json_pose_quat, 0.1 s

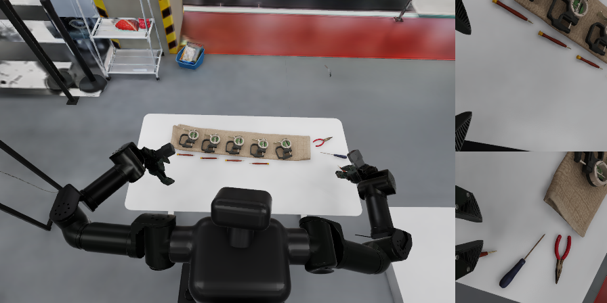R 470 -541 66, 54 17 -83, 51 -85 16, 27. L 399 299 131, 15 -40 -91, -94 -35 -1, 96. Camera -153 37 1304, 50 0 -86, 2 -100 1
{"right": {"position": [0.470, -0.541, 0.066], "rotation": [0.001, -0.914, -0.278, -0.295], "gripper": 0.027}, "left": {"position": [0.399, 0.299, 0.131], "rotation": [0.121, 0.801, -0.558, 0.181], "gripper": 0.096}}

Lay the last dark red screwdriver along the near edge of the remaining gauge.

{"right": {"position": [0.468, -0.566, 0.067], "rotation": [0.004, -0.921, -0.249, -0.300], "gripper": 0.028}, "left": {"rotation": [0.121, 0.800, -0.559, 0.181]}}
